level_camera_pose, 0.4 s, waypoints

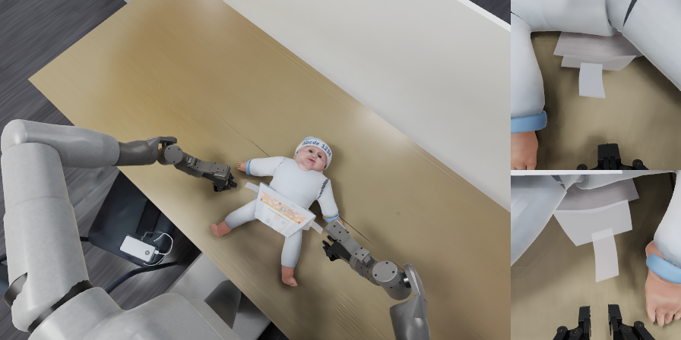R 239 885 16, -33 87 38, 72 -3 69, 16. L -72 909 208, 73 65 -22, -28 -1 -96, 0. Camera 937, 0 96 28, 100 0 0
R560721254467587538572497569016 L482727302573565478472499404000

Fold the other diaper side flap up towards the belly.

R560723254454573551574499567002 L482728302573564478472499404000
